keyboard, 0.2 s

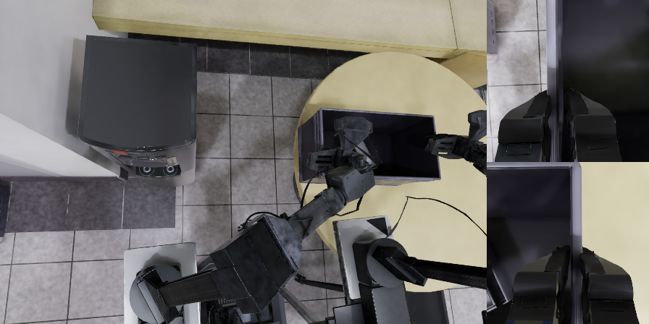R 702 719 230, 2 82 57, 100 -2 -1, 4. L 350 728 166, 2 90 44, 100 -2 -1, 7. Camera 1048, 17 97 19, 99 -17 0

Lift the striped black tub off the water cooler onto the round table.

R> d40 f29 s6 x4 L> d40 f29 s7 x7
